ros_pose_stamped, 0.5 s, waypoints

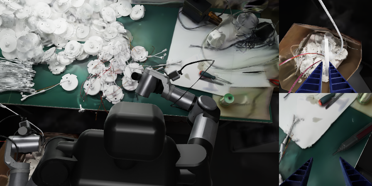R 420 -180 126, 30 -48 -82, -85 -53 0, 62. L 83 494 78, 17 26 -95, 44 -88 -17, 15. Camera -39 -38 1320, 33 1 -94, 7 -100 1
right_pose: {position: {x: 0.4201, y: -0.1796, z: 0.1256}, orientation: {x: 0.834, y: -0.463, z: 0.262, w: 0.144}}
right_gripper: {position: 0.0618}
left_pose: {position: {x: 0.0829, y: 0.4938, z: 0.0777}, orientation: {x: -0.964, y: -0.213, z: -0.110, w: 0.111}}
left_gripper: {position: 0.0148}

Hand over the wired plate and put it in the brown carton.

right_pose: {position: {x: 0.3848, y: -0.2366, z: 0.1026}, orientation: {x: 0.650, y: -0.666, z: 0.286, w: 0.229}}
left_pose: {position: {x: -0.0203, y: 0.5337, z: -0.0222}, orientation: {x: -0.935, y: -0.250, z: -0.042, w: 0.248}}
left_gripper: {position: 0.0000}
